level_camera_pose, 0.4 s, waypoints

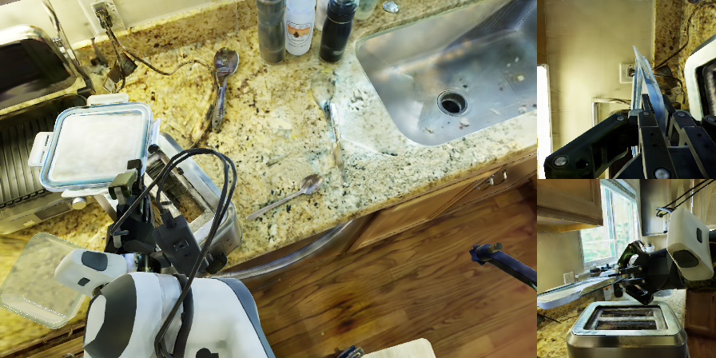R -215 584 258, -14 22 96, 7 97 -21, 13. Camera 883, 0 92 38, 100 0 0
R446646315486522596507597479013

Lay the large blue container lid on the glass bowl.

R420655294460513591504599488000
